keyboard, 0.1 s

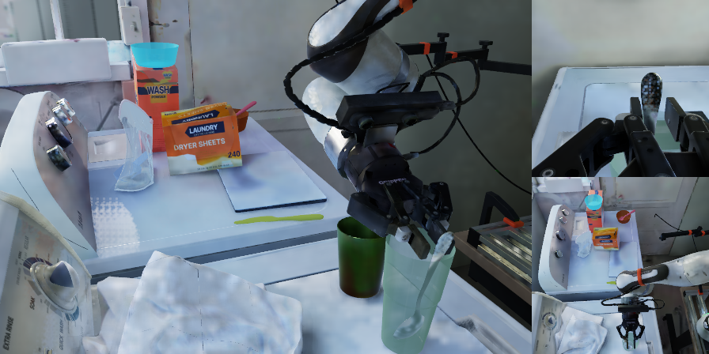R 186 282 471, 28 26 -92, -96 0 -29, 24. Camera 445, 0 39 92, 100 0 0

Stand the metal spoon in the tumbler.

> z14
